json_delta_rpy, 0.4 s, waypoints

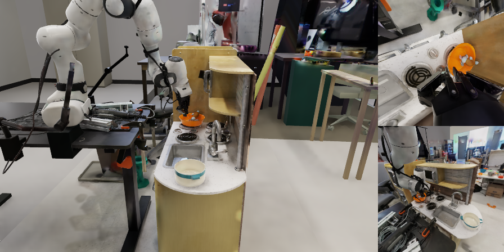R 519 232 114, 10 36 -93, 31 87 38, 20. Camera 664 -1162 564, -8 93 -35, 100 9 0

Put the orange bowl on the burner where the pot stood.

{"arm": {"position": {"x": 5.9, "y": 2.7, "z": -3.2}, "rotation": {"roll": 1.4, "pitch": -2.1, "yaw": 3.8}}}
